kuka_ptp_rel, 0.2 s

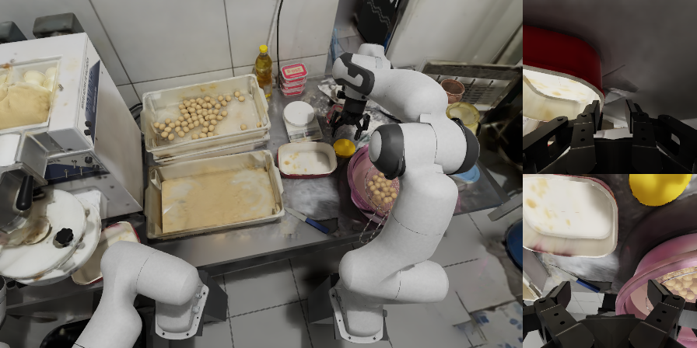R joints -7 29 6 -93 5 90 -52, 536 -286 192, -52 14 -84, 4 -98 -19, 85. L joints -18 -78 105 -122 37 106 -131, 132 719 81, 53 -52 -67, 63 77 -10, 30. Camera -138 8 1116, 48 2 -88, 2 -100 -1

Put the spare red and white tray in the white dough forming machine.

R: GRIP(84.5)
L: PTP_REL {A1 1.52, A2 -0.11, A3 -1.00, A4 -0.94, A5 -0.99, A6 -0.39, A7 0.11}
L: GRIP(70.0)
